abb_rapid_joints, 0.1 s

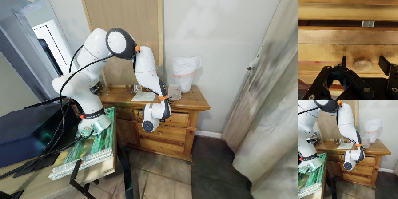R joints -19 49 -1 -129 104 123 2, 471 10 -175, 49 68 -55, 82 -57 2, 72. Camera 232 -582 371, 24 86 -46, 94 -32 -10
MoveAbsJ [-18.7,48.7,-1.4,-128.6,103.9,122.7,2.2], vmax, fine, tool0;
g_MoveTo 72.2;

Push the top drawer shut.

MoveAbsJ [-17.8,48.3,-0.1,-127.9,104.5,123.6,4.6], vmax, fine, tool0;
